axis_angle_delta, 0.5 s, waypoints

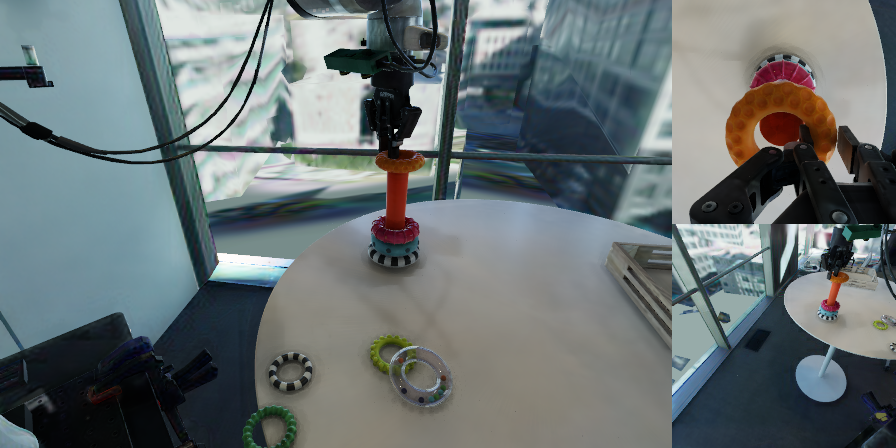R 690 42 219, -1 0 -100, 14 99 0, 25. Camera 204 -418 428, 53 70 -48, 78 -62 -3

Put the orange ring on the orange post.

position: -0.4 0.0 -1.3; rotation: 0.06 -1.00 0.00 0.5; gripper: 0.0
